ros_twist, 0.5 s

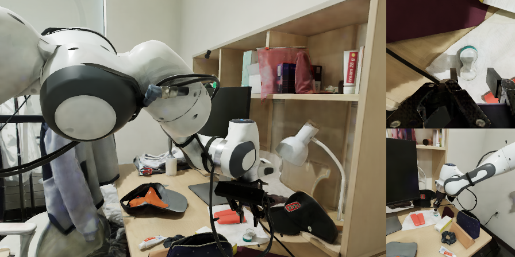R 780 -8 73, 23 7 -97, -42 91 -3, 42. Camera 234 -495 472, 54 83 -14, 84 -55 2

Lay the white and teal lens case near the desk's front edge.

twist: {linear: {x: 0.009, y: -0.003, z: -0.001}, angular: {x: -0.01, y: 0.00, z: 0.01}}
gripper: {position: 0.043}
